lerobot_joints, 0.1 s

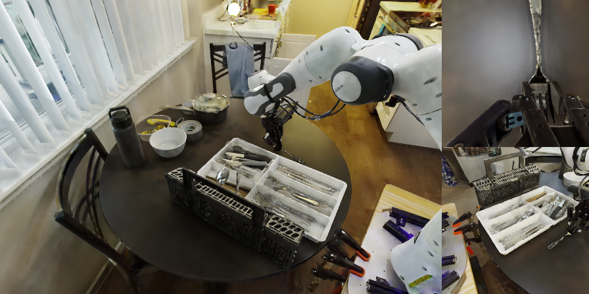R joints -10 52 -12 -83 -1 113 -19, 567 -244 30, -40 -5 -91, -3 100 -5, 26. Camera 221 557 731, 50 -58 -64, -77 -64 -1
{"j1.pos": -10.1, "j2.pos": 52.3, "j3.pos": -11.6, "j4.pos": -82.6, "j5.pos": -0.6, "j6.pos": 113.2, "j7.pos": -18.6, "grip.pos": 30}

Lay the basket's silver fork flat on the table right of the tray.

{"j1.pos": -12.0, "j2.pos": 53.9, "j3.pos": -10.0, "j4.pos": -81.1, "j5.pos": 2.2, "j6.pos": 114.0, "j7.pos": -19.6, "grip.pos": 1}
